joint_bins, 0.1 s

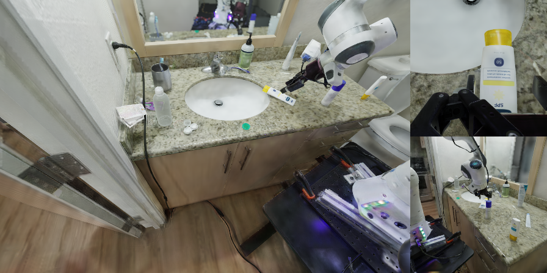R joints -2 7 -7 -144 95 162 56, 511 -78 57, 53 23 -81, 40 -92 0, 70. Camera 148 584 495, 53 -34 -78, -51 -86 3

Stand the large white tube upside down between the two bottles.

128 132 129 131 131 128 126 204
